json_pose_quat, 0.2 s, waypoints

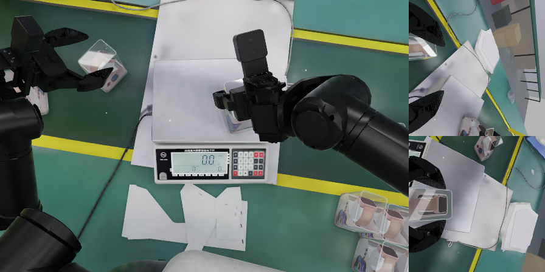R 452 138 223, 34 33 -88, 71 -71 1, 67. L 375 441 235, 75 -32 -58, -38 -92 0, 92. Camera 177 69 1008, 18 10 -98, 49 -87 0
{"right": {"position": [0.452, 0.138, 0.223], "rotation": [0.091, -0.895, -0.371, -0.230], "gripper": 0.067}, "left": {"position": [0.375, 0.441, 0.235], "rotation": [0.091, 0.871, -0.173, 0.451], "gripper": 0.092}}

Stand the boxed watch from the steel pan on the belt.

{"right": {"position": [0.458, 0.124, 0.240], "rotation": [0.093, -0.899, -0.359, -0.232], "gripper": 0.026}}
